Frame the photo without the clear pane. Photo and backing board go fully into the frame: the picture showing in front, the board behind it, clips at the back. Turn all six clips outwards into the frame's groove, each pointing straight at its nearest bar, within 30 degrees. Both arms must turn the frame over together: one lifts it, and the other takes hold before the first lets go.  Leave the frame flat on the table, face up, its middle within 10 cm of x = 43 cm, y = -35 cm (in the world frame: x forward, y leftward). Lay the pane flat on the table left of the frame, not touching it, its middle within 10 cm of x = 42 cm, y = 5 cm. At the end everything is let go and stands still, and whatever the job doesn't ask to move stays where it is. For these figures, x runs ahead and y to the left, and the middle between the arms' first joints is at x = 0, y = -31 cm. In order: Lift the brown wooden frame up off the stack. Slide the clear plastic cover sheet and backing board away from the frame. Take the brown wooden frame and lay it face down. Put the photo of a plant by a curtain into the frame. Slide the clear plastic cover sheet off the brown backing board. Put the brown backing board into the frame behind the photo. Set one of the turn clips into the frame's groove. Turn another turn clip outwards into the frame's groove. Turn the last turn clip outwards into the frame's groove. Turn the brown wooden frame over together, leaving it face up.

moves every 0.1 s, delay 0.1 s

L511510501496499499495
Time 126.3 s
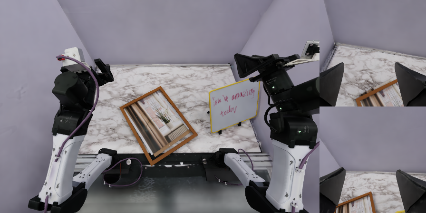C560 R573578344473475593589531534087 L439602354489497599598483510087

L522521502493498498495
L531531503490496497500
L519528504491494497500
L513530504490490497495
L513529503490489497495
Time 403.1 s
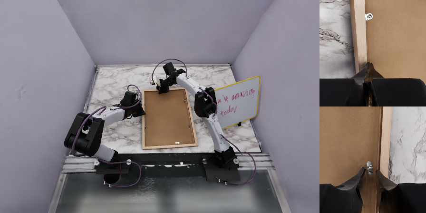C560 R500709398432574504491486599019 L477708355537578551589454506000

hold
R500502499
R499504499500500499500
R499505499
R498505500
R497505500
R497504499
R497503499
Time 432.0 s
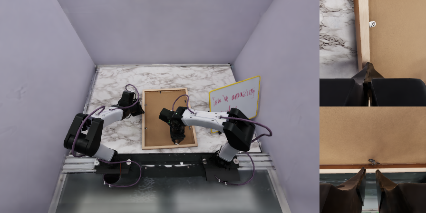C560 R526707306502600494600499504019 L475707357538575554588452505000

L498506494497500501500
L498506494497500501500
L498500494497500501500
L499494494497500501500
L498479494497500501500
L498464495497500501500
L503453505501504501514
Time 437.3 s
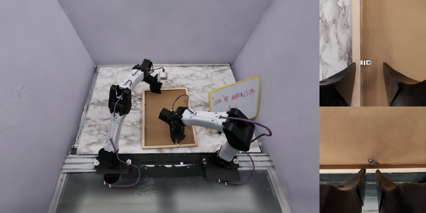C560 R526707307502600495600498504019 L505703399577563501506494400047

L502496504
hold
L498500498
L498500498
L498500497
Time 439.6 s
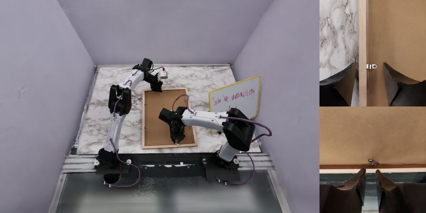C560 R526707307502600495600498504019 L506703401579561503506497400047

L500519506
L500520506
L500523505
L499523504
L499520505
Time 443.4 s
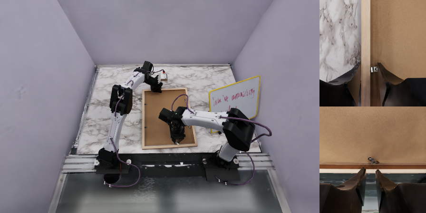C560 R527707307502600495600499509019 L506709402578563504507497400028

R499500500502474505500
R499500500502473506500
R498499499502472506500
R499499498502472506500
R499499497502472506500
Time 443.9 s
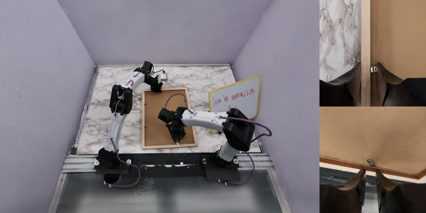C560 R527708308498600496592503539019 L506709402578563504507497400028

R500499497502472506500
R500499497502472506500
R501498497502472506500
R501498496502472506500
R502498496502472506500
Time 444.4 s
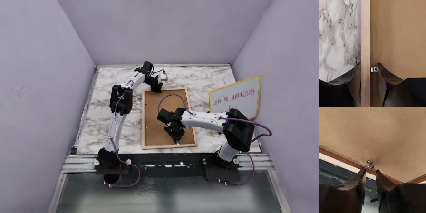C560 R526708308494600496576507565019 L506709402578563504507497400028

R502500496502479505500
R502502496501486504500
R502502496501492504500
R501501496500495503500
R501500496500496503500
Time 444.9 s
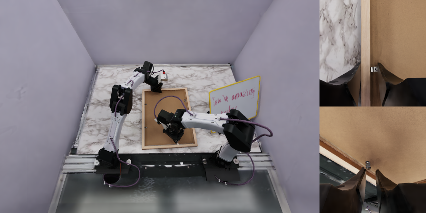C560 R527709308493600496565508576019 L506709402578562504507497400028

R501498496500497503500
R501498496500498503500
R501498496500498503500
R501498497
R500499498
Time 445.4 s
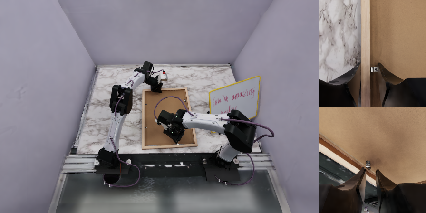C560 R527708307491599496563509577019 L506709402578562503506497400028

hold
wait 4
R501501500500501499500
R501501500501502499500
R501504499
R501506500
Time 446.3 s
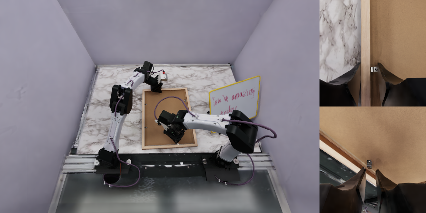C560 R527709307490599496562510578019 L506709402578562503506497400028

R501508501
R500509502
R500510503
R500511502
R500511503
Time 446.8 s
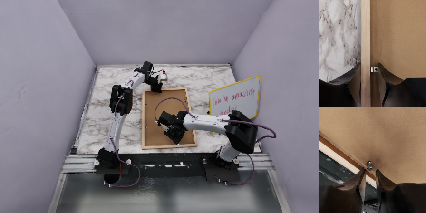C560 R527710306489599496561510578019 L506709402578562503506497400028

R500511503
R500511502
R500511503
R500511503
R500511503
R500511503
R500511502
R500511502
R500511503
R500511503
R500511502
R500511503
R500509503500502498495
R500507503500502498495
R500507504500502498495
R500507506501501498500
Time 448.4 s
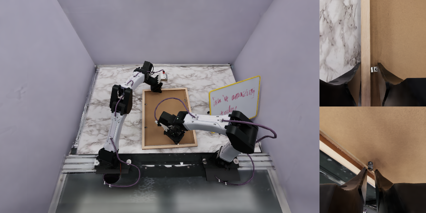C560 R527710306488599496561511578015 L506709402578562503506497400028

R501507506501501497500
R502508506501501497500
R502508505500501497500
R502507505500501497500
R502507505500501497500
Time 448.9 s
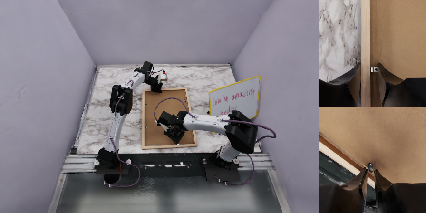C560 R526710307488599496561511578014 L506709402578562503506497400028

R502506505500501497500
R502505504
R501502503
R500499503
R500499503
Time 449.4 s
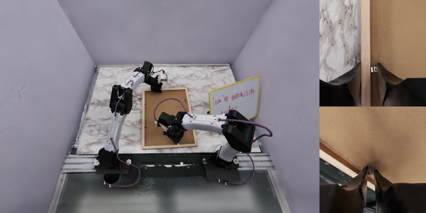C560 R527712307490599495561510578014 L506709402578562503506497400028

R499499502
R499499502
hold
hold
hold
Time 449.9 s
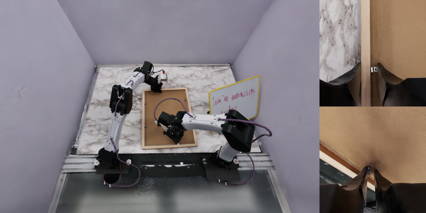C560 R527712307491599495562510578014 L506709402578562503506497400028

hold
hold
R499500499501499501486
R500500498501497502486
R500501498502497501492
R500501498502498501492
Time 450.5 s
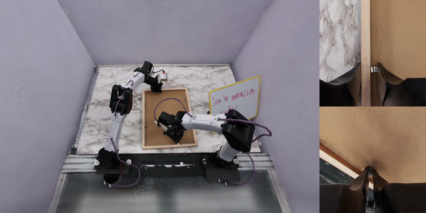C560 R527712307490599495561510578009 L506709402578562504507497400028

R500501498502498501492
hold
hold
hold
hold
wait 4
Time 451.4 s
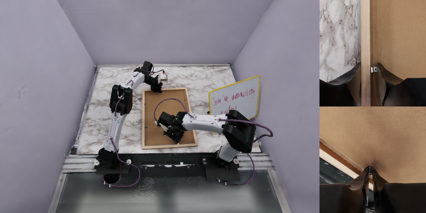C560 R527712307489599496560510579009 L506709402579562504507497400028

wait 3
R500501499499507498492
R500501499498514497492
R500501498498520495492
R500501498497524494492
R500501498497527494492
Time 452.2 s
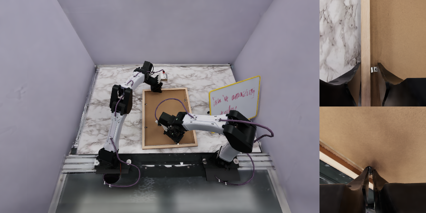C560 R527712307490600498568508573009 L506709402579562504507497400028

R500501498496528493492
R500501498496529493492
R501501498495529493492
R501501498495530494492
R500501497495530494492
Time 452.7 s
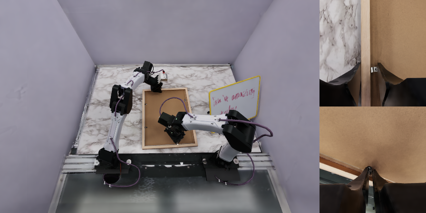C560 R527712307495600501585504553008 L506709402579562504507497400028

R500501497496530494492
R500501497496530494492
R500501497496531495492
R500501497496531495492
R501501497495531496493
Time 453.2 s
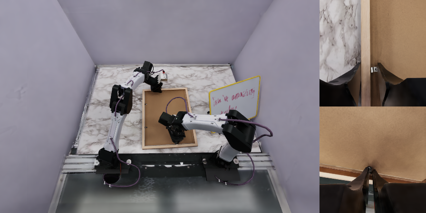C560 R527712307499600502596501526008 L506709402579562504507497400028

R501501497495531496493
R500501497495524497493
R500502497496518497493
R501502497496512498493
R501502497496509498493
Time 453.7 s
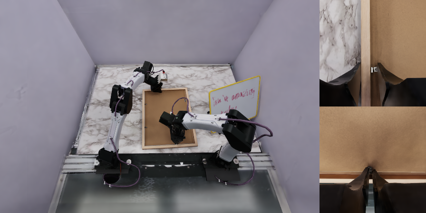C560 R527712307501600502600499506008 L506709402579562504507497400028

R501502497496507498493
R501502497496507498493
R501502497496506498493
R501501497497504498493
R501501497497502498493
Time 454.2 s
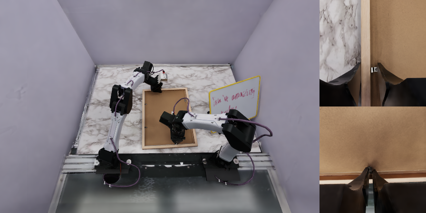C560 R527712307501600501600499500008 L506709402579562504507497400028

R501501497
R501501498
R501501498
R501501498
R501501498
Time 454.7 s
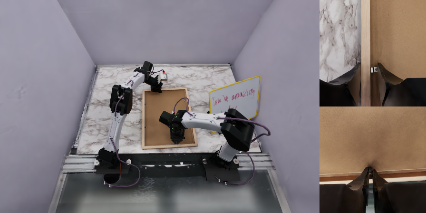C560 R527712307503600499600497498008 L506709402579562504507497400028

R501501498
R501501498499498500514
R501500498499498500511
R501500498499498500509
hold
R500498499
R500497499
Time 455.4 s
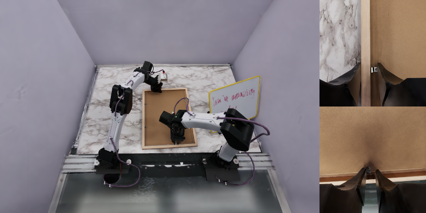C560 R527712307503600498600497498018 L506709402579562503507497400028

R500495500
R500492500
R501485501
R500479501
R501468509501494501500
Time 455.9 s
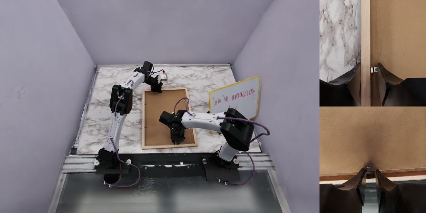C560 R527712306503600497600496498018 L506709402579562503507497400028

R501458517501488501500
R504463517501481501500
R509473514501475501500
R515485507499471499500
R516489505499469499500
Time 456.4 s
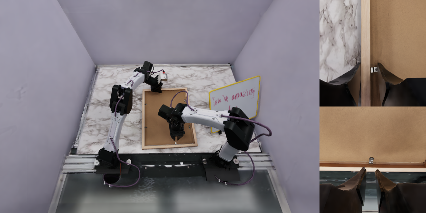C560 R526704310502600497599498512018 L506709402579562503507497400028

R512490508499468500500
R510491510499468500500
R509491510499468501500
R509492510499468500500
R509491510499468501500
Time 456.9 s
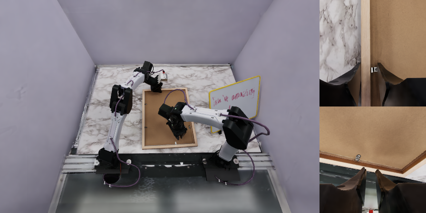C560 R531704312505600495588498548018 L506709402579562503507497400028

R509491510499468501500
R509492510499468501500
R509492511499468501500
R508492511499468501500
R508492511499468501500
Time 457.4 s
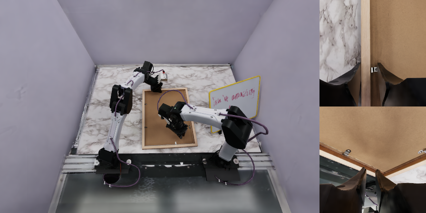C560 R534703313507600494568500573018 L506709402579562503507497400028

R508492511499468501500
R508492511499468501500
R506492510500476501500
R504492508500484501500
R503492506501491500500
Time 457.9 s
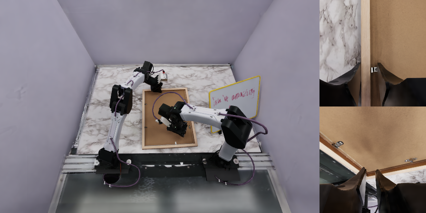C560 R536703316508599494541503591018 L506709402579562503507497400028

R502492505501494500500
R502492505501496500500
R501492505501497500500
R501493505
R501494504
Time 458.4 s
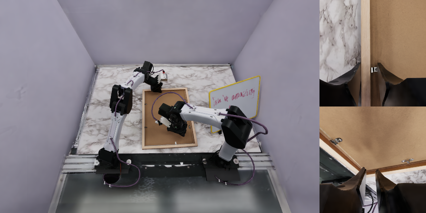C560 R536703316508599493536503593018 L506709402579562503507497400028

R501496502
R501498500
hold
R499498501
R499498501
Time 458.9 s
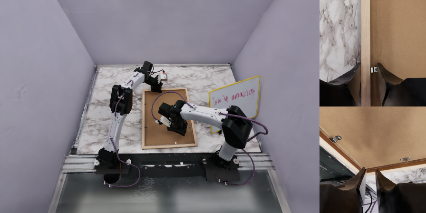C560 R537702317508599493535503594018 L506709402579562503507497400028

R499498501
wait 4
R501499502500493501500
R504499503500484501500
R506500505499477500500
R508501505498473500500
R510503504497470499500
R511504504497469498500
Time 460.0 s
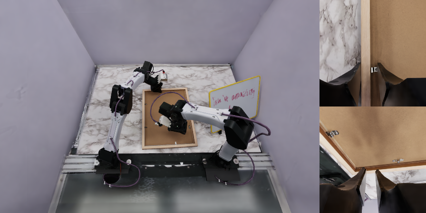C560 R537701319507600495518503598018 L506709402579562503506497400028

R513504503497469497500
R515506501496469497500
R516507500496468496500
R517508499495468496500
R517507500495468496500
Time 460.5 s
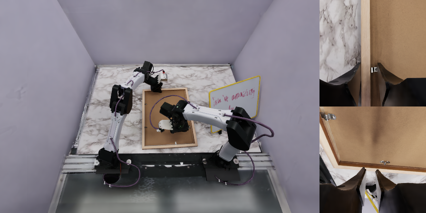C560 R539700322508600497483504599018 L506709402579562503506497400028

R516507501495468496500
R517507501495468496500
R517508501496468496500
R517508500496468495500
R516508500496468495500
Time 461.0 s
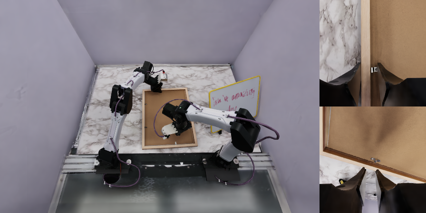C560 R542700324509600499450506587018 L506709402579562503507497400028

R515508501495469496500
R515509501495469496500
R515509501495469496500
R515510500495468496500
R514510500495468496500
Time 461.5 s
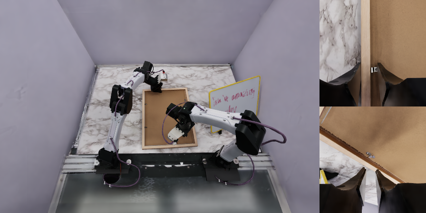C560 R545700326510599500424508564018 L506709402579562503506497400028

R514510500495468496500
R512514501496469496500
R511518500496470496500
R509518499496477497500
R506518498497485497500
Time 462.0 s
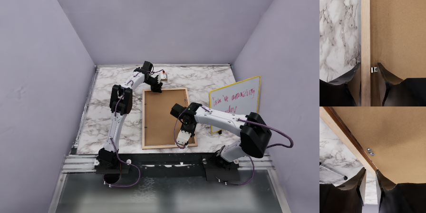C560 R548701328512599502406511533018 L506709402579562503506497400028

R504517498497491498500
R504519496498495498500
R505521495497496498500
R506522494497498497500
R506519495497498497500
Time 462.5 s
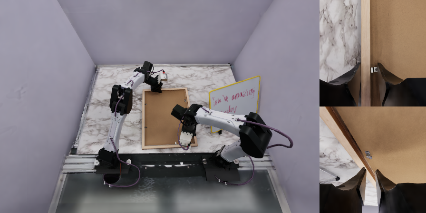C560 R548703329511599503404510527018 L506709402579562503506497400028

R506517495497499497500
R507516494497499497500
R508516493496499496500
R508516493496499496500
R508515493496499496500
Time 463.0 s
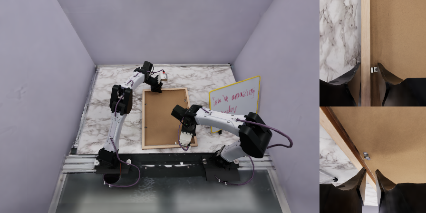C560 R548705329510599504404509526018 L506709402579562503506497400028

R507513494496499496500
R505509495497499497500
R501504498
hold
hold
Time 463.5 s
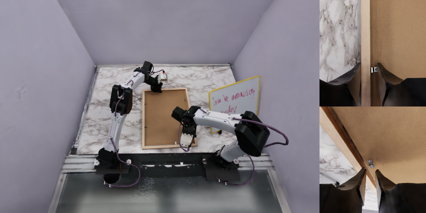C560 R550708328514599501404513525018 L506709402579562503506497400028

hold
R500501501
R500502504
R500505503
R500506503
R499507502
R500508501
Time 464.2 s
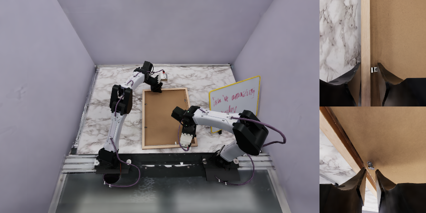C560 R550709328514599500404514525018 L506709402579562503506497400028

R500509501
R500509501
R499506502
R499503502
R499502502
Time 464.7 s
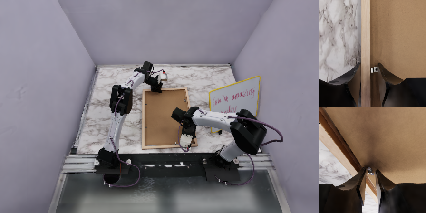C560 R550712328514599500404514525018 L506709402579562503506497400028

R499502501
R499502501
R499502501
R499502501
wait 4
R500502502
R501502504501501500500
R501502504501501500482
